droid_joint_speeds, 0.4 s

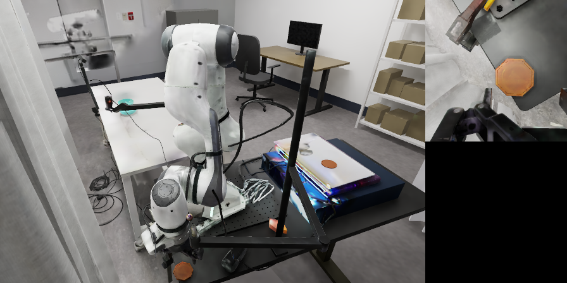R joints 70 -6 -16 -165 -6 149 1, -243 174 88, 16 -9 -98, -52 -86 0, 79. Camera -766 255 836, 81 -28 -51, -33 -94 0

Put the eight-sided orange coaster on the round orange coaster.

[0.03, 0.00, -0.03, 0.00, 0.00, 0.00, 0.00, 0.09]
